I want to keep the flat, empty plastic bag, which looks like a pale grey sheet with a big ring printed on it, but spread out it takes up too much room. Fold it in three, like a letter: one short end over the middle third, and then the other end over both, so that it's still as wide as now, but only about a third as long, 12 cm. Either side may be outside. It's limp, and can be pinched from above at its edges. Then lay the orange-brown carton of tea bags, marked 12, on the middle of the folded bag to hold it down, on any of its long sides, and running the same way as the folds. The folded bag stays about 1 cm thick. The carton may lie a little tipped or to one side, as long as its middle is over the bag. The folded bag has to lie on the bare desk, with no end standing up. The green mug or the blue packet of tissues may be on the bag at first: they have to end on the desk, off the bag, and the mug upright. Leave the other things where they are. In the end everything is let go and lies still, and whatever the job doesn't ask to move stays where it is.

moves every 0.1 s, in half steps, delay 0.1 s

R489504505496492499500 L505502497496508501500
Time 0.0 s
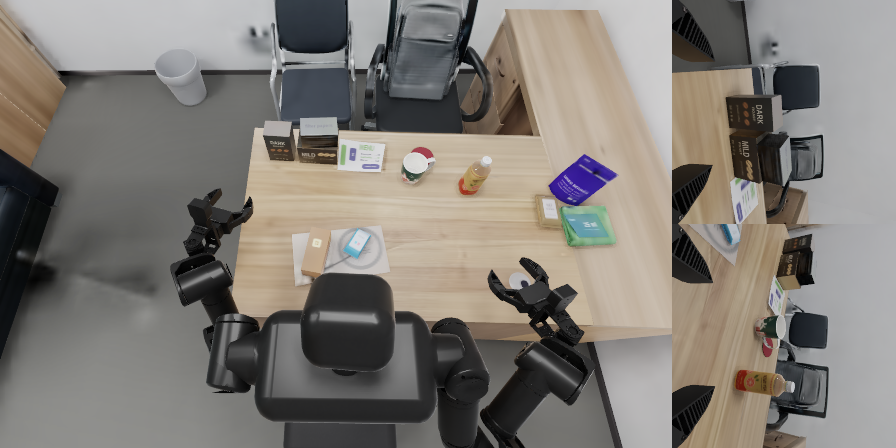C567 R615726318467529590594500534094e582736206 L425726375529527592595498470095e429754258

R477510507491484496500 L511506493494516501500
R454522515484468492500 L518510488489528507500
R439530519477456489500 L528516481484540510500
R420538525473442480500e622436523 L535522475479556515500
R408544528469434474500e637424548 L543528472477566518500
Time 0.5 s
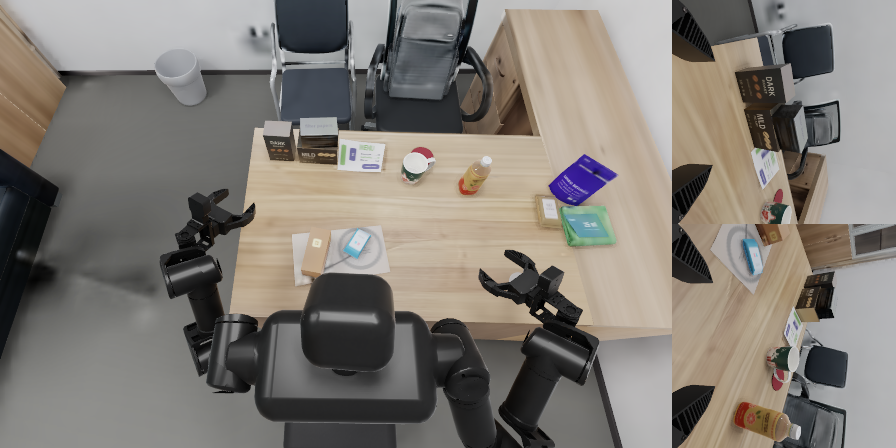C567 R605729322448543574581499558094e596730209 L432728371551538577584499446095e416748260

R402548527470430470500 L540528470479568523500
R404546529474430469500 L544530469479570525500e398410538
R404546529480428466495 L546530469484572528500
R404544531485428462495 L544532467488572529500
R406544528490430459494 L546532467491572531500
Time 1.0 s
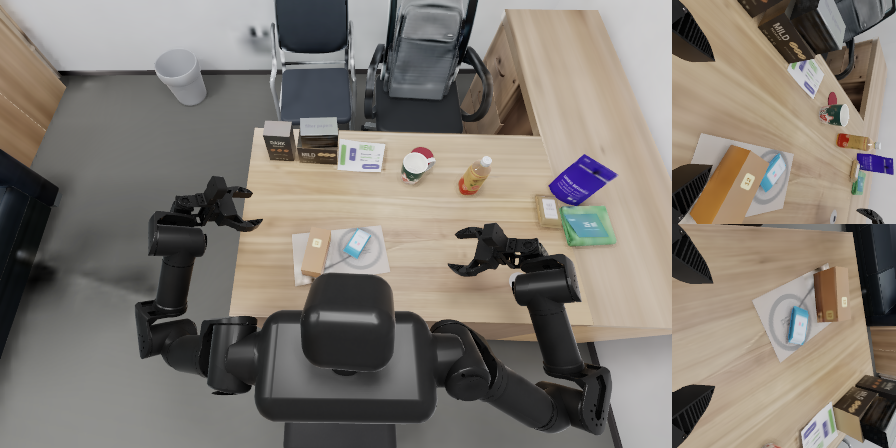C567 R580740329435573522530499595093e627707232 L444735362574561526533500406095e391728269

R414540526495434462500 L546528469495572532500
R450528514496460476500 L525516486498540519500e486448546
R466530514500464473500 L526514488502540518500e494456545
R464526513502470481500 L514512489504532516500
R448532516501454471500 L529516483504542518500
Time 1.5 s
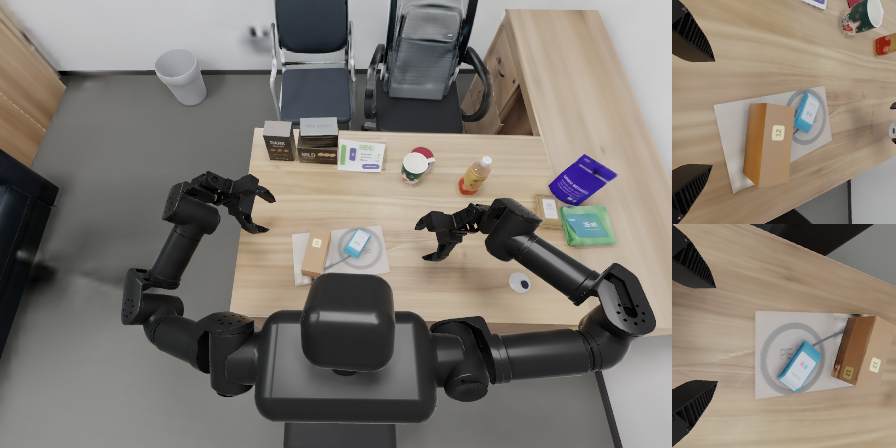C567 R562748336453588495484498599088e631667270 L453740355563577490485499401095e387714284

R424542526508438465500 L539522472508562525500
R403542533516428463500 L552526469513574528500e535480570
R408544530519432467500 L551524472517572527500e525462564
R409538532522434470500 L545524471520572526500
R424532526520446479495 L547524471523574521500
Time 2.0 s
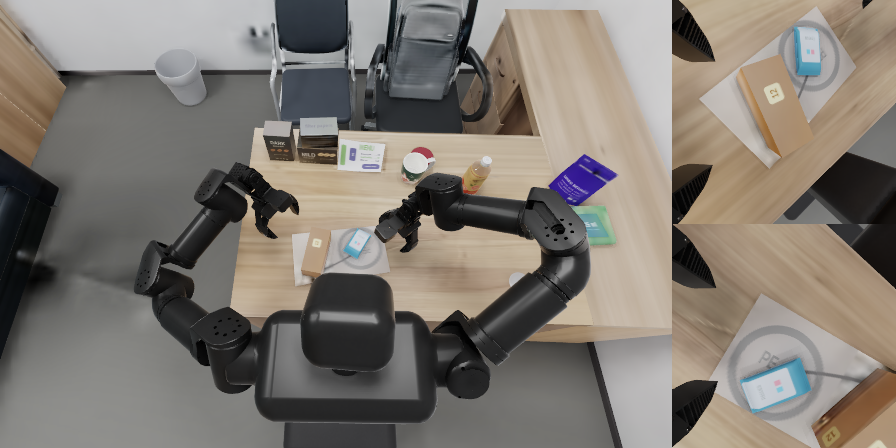C567 R543757344488599490434499575088e606649302 L463746348532590471434500425095e394710298

R437526521517456486495 L547524471525574519500
R462516513512472491500 L547524471528574516500
R475508508507484496500 L548524470529574512500
R491504504504494499500 L548524470528570506500
R496502501 L547522473528566504500e525480527
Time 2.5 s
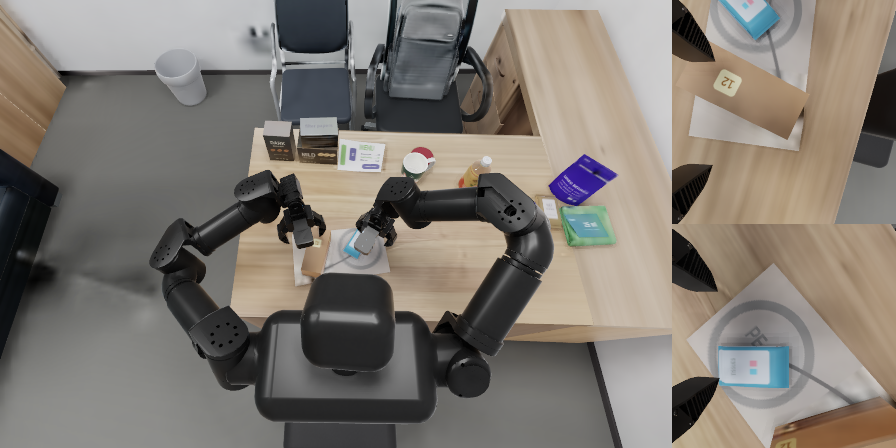C567 R532762348500600500415500553083e590648313 L475752341503599484401500483095e402705308

L536518477521552501500e514472523
L525512484516542500500
L516508490510526500500
L510504491506514499500
L503502497502506500500e496472507
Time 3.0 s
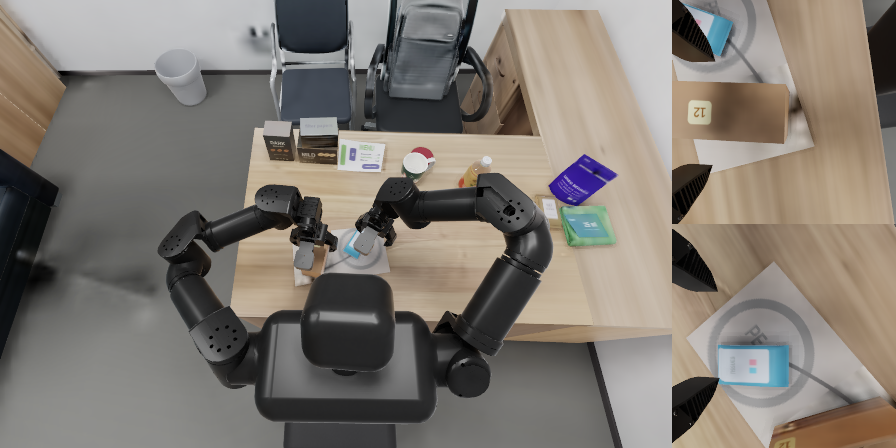C567 R531762348500600501415499552083e590648313 L483756337500600499402500520095e406703313

Le496472507
L495498503
hold
hold
hold
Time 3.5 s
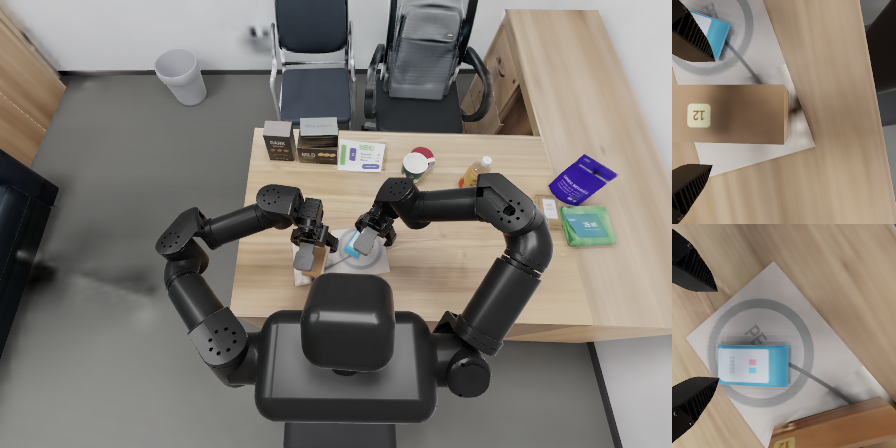C567 R531762348500600501415499552083e590648313 L483756336500600500402500522095e405700313

hold
L500528502
L500554502
L499558496
L501546496e501494504
L501524498500502500460e499480506
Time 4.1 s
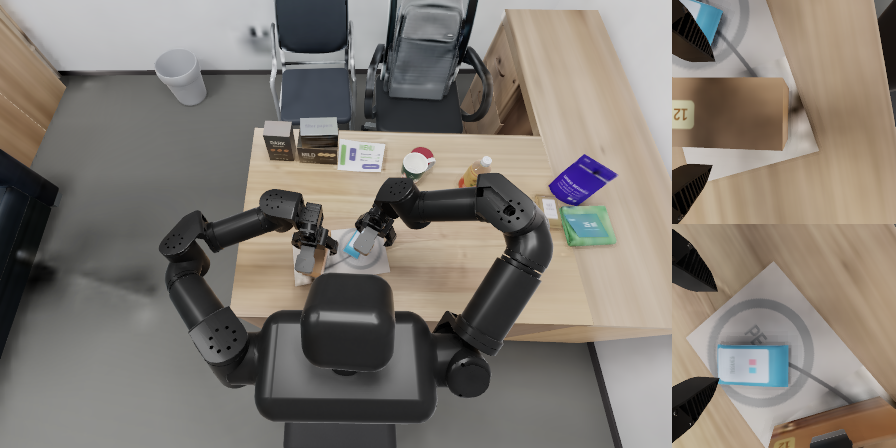C567 R531762348500600501415499552083e590648313 L483765337500600500402501522095e406702313

L495506503502502501460
L499500502502502500460
L500500500500502500473
L500502500500500502486
L500504498500500502487
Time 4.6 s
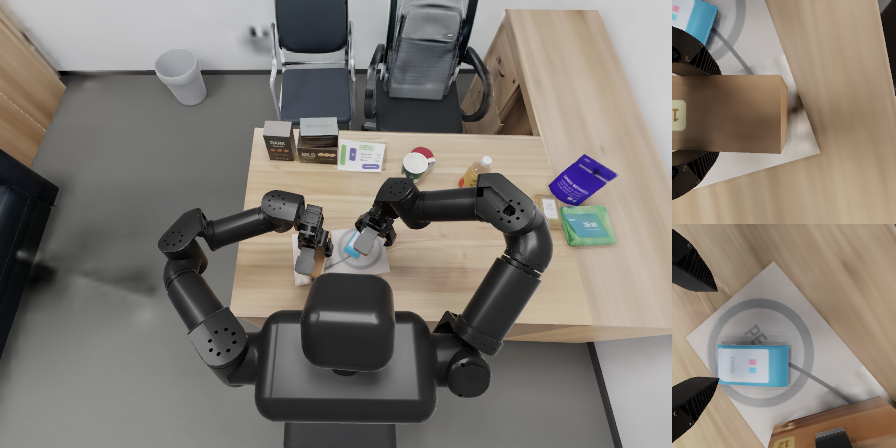C567 R531762348500600501415499552083e590648313 L483767337500600500403500522062e405700313

L500504498500500500487
L500502498500500500487
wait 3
R482510500 L496476499
R462518503 L492450500
R443532503 L446452505500488500490
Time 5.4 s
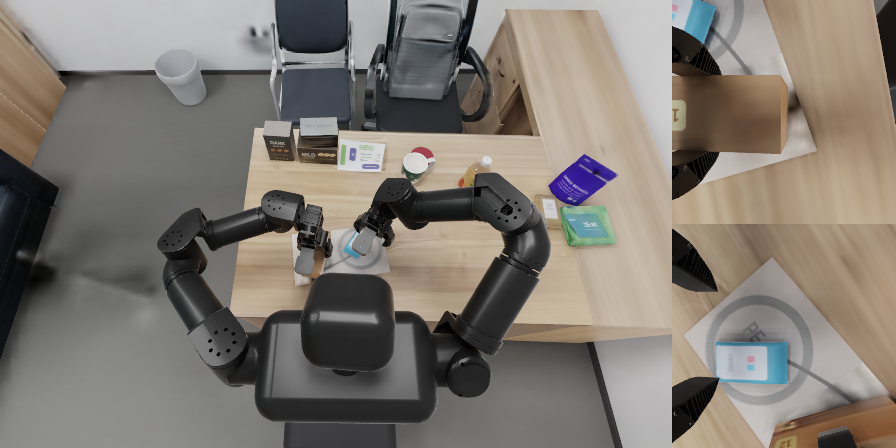C567 R529763348500600501415499552083e588649314 L482765336500600499403500522062e403699312

R433542505 L399468507502478500490
R455552500 L372488505502474500490e408464423
R482556500 L373494503501476498490e417466417
R498546500 L369496504500474500490
R502536500e504538509 L369498504502474500490
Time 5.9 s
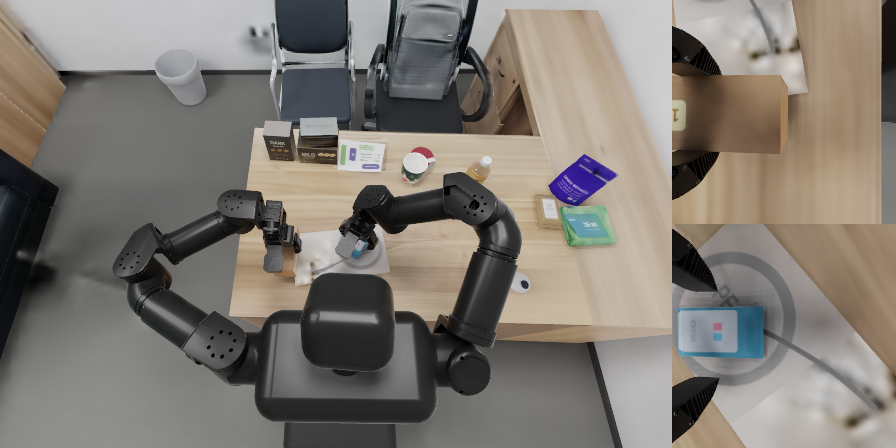C567 R518775349499600501415499552083e579657321 L455760337500600499400500503062e387692297

R502518501500502498460e510528506 L397512506502480500490
R500506498498502500460 L423526506500484500490
R499498502500500500465 L464532502500492500490
R500500502500500500483 L488532501
R502502501500500500491 L502516500500500498529
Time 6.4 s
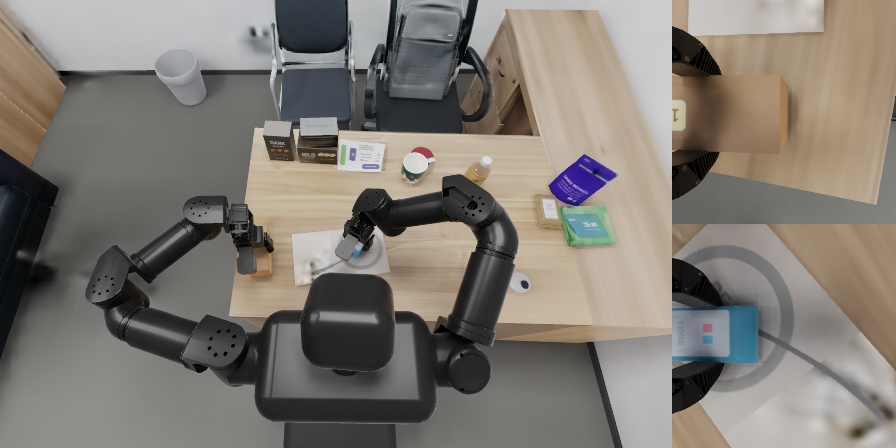C567 R518778348500600500415499553051e580662322 L435766337499600500401499490062e378689284

R502502501500500500491 L502502501500500498529
R502502501500500500491e508510500 L502498501500500500523
Re508510500 L505496503500500500510
L505496503
L502498501
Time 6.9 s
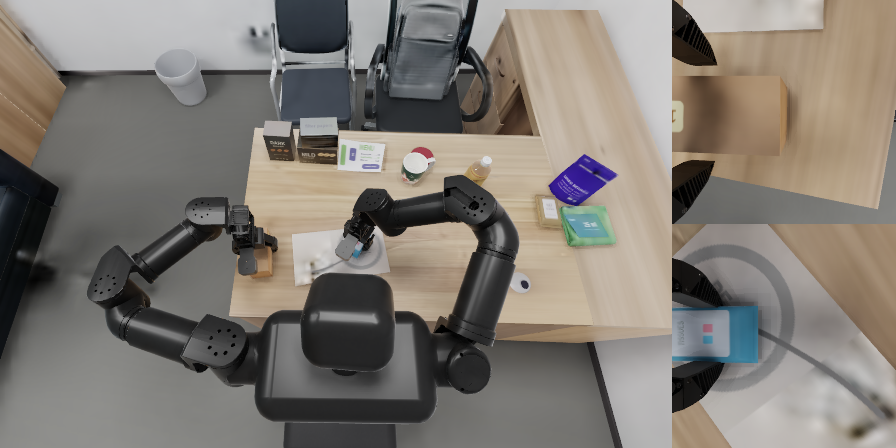C567 R518778349499600500415499552051e581662321 L435768337500600500401500489090e379690284

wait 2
R504474501 L500472502
R507448503 L500446502
R546450522 L535436500502500500487
R589468539 L569438496502502500487
R621490550 L607462491502504500470
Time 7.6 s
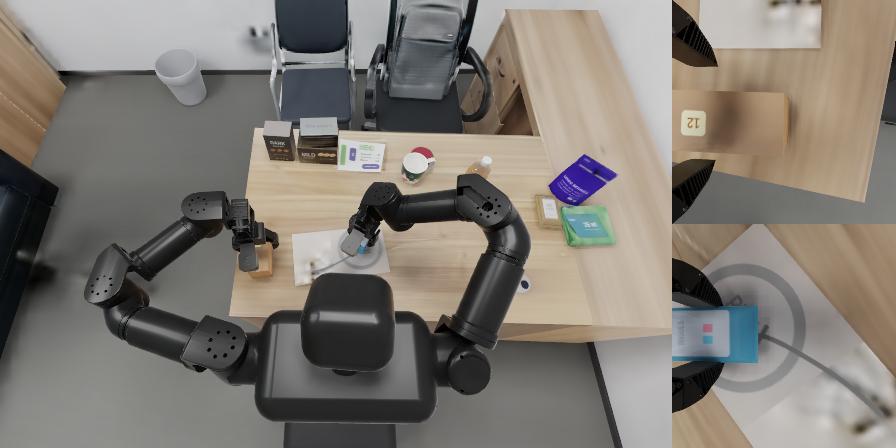C567 R525771351499600500415499552051e587659319 L440758337500600499401500488085e379689286

R621498552 L623486492502502500476
R623500551e563520471 L604532488500504498469
R623500551e557524472 L573570489500502500480
R594516540 L534576488498500500484
R568530529 L510562489496502501492
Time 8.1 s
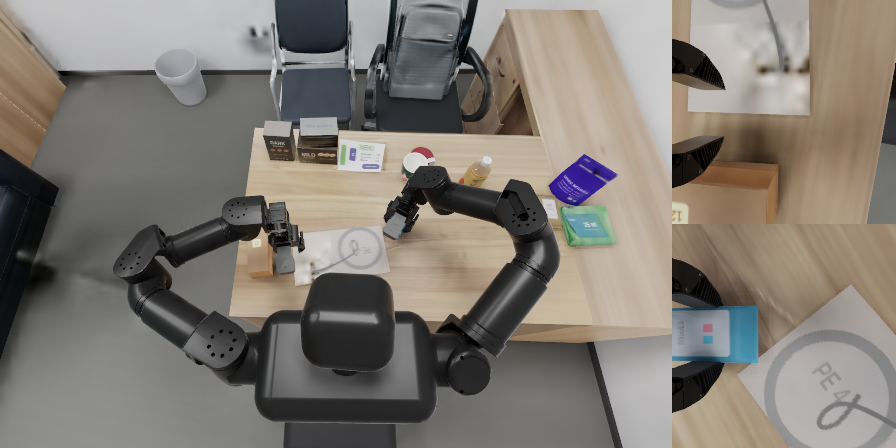C567 R556771364500600500415499552051e602662311 L463762336500600501401500489046e388693299

R532536513 L497534497498500500495
R511534504 L501512496
R498518499500500500525
R498504500500500500525
R496498501500500500520
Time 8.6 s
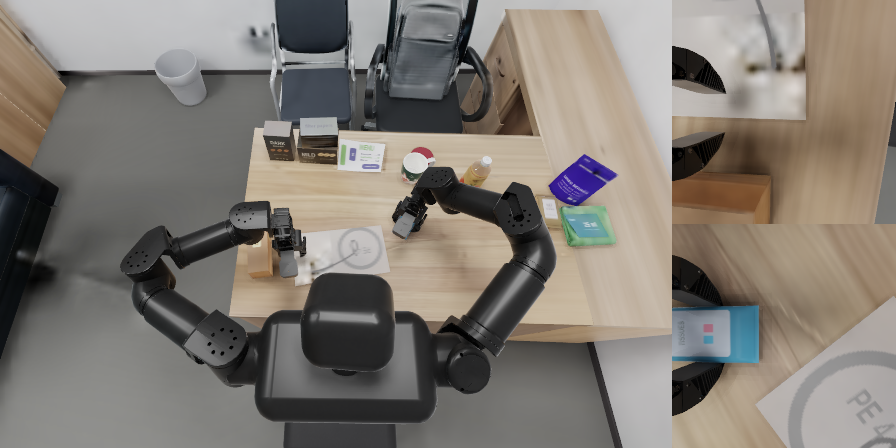C567 R563778366500600500415500553061e603666312 L464768335500600500401500489040e389696299

R496498501500498500508
R496498499
hold
hold
R498476500 L498522500
R498454500 L498544499
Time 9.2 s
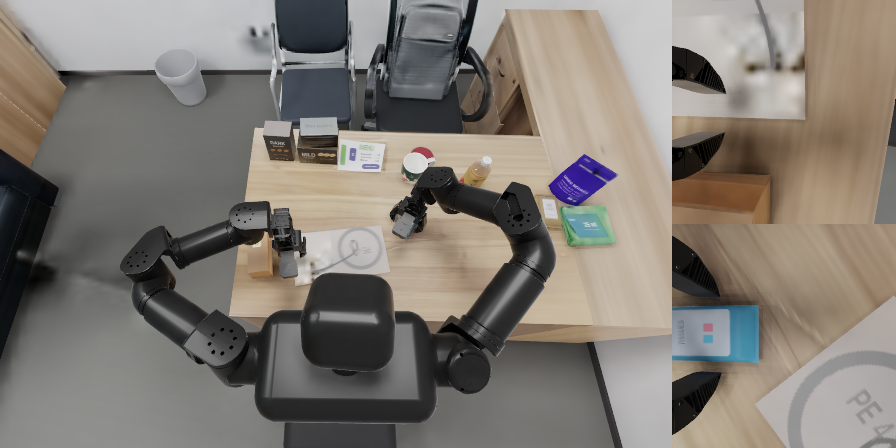C567 R562778366500600500415500553075e603666312 L464769336501600501401501489040e389696299

R491432486500484502493 L497546495
R482424465500468502493 L501538496
R470446443502448500480 L502522500498500500460
R462472427502434500483 L501508498498500500460
R462486427499438502479 L502500500500500500470
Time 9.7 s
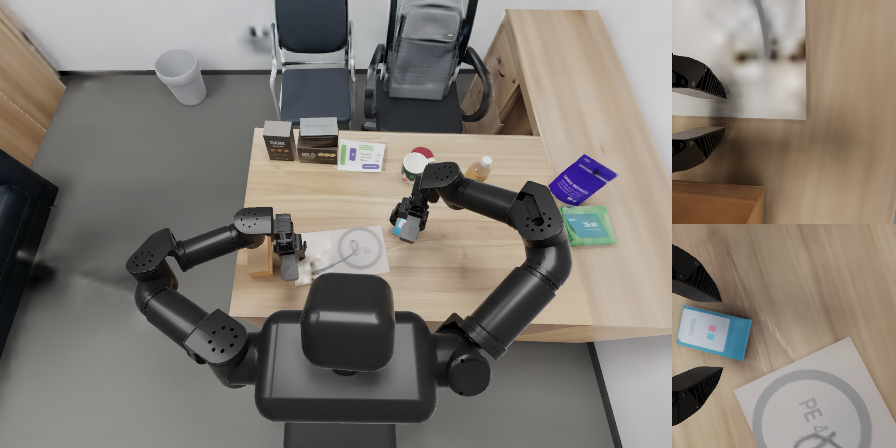C567 R558764357500600501403500526062e606658307 L463777335500600500401500489020e390699299

R469486439499448502486 L502500500500500500490
R478488460500464500488 L501500498500500500492
R483490473500476500493 L500500500500500500492
R491494488500488500500e505504497 L500500500500502500492
R497498497e507508496
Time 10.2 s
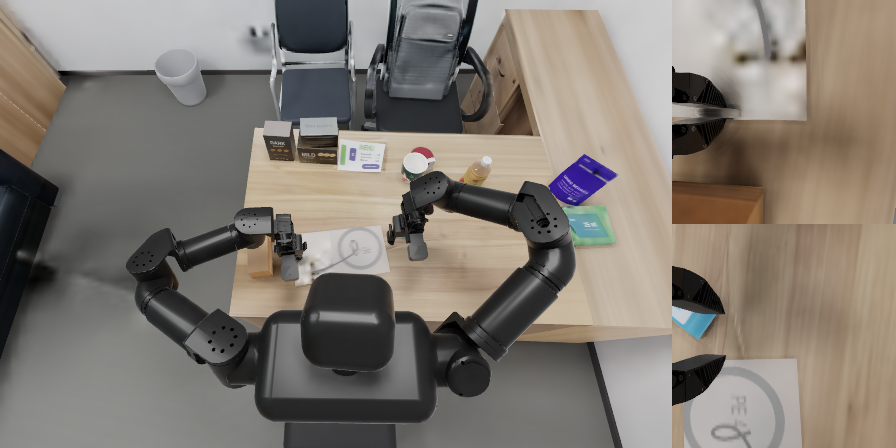C567 R553762345500600500400500490042e606655306 L464777335500600500401500489009e390699299

R500502498
hold
hold
L504476501
L509450502
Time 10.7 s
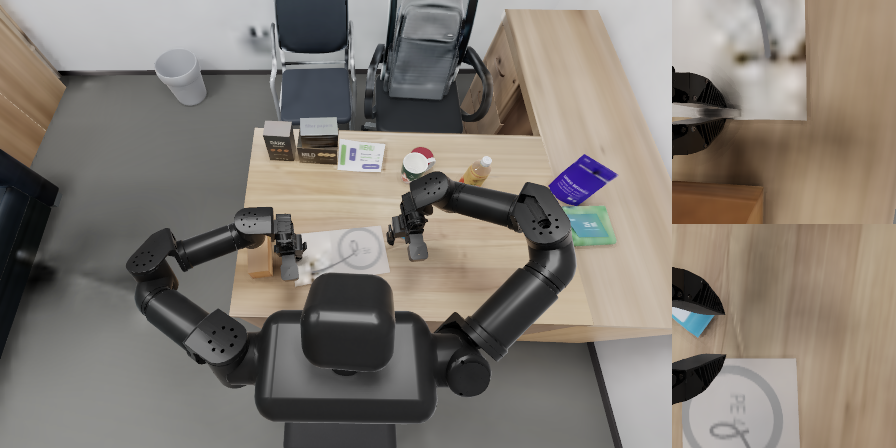C567 R552762345500600500401500490041e606656306 L463776335500600500401500490009e390698300

L532422505
L551408507
L576416511
L591430513
L603456511
